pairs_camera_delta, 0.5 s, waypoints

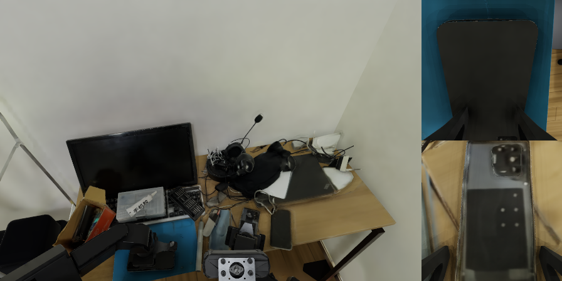R 131 365 943, 16 20 97, 96 19 -20, 87. L -213 412 877, 2 70 72, 4 72 -70, 45. Camera 946, -1 -69 -72

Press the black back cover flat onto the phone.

R: position x=+1 y=+3 z=+0 rotation rx=-0.5 ry=+0.2 rz=+0.0 grip=+1 | L: position x=-5 y=+3 z=+7 rotation rx=+0.5 ry=-0.5 rz=+0.2 grip=+1
